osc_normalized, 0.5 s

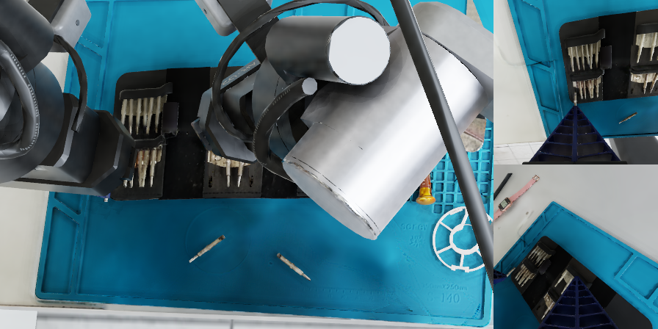R 421 101 23, 34 62 -70, 65 -70 -30, 0. L 340 206 28, 0 0 -100, -7 -100 0, 1. Camera 147 -196 869, 23 32 -92, 8 -95 -30

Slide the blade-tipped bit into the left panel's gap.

[-0.001, -0.006, -0.020, -0.007, 0.005, -0.001, 1.00, 0.030, -0.008, -0.053, -0.001, 0.000, 0.055, 1.00]
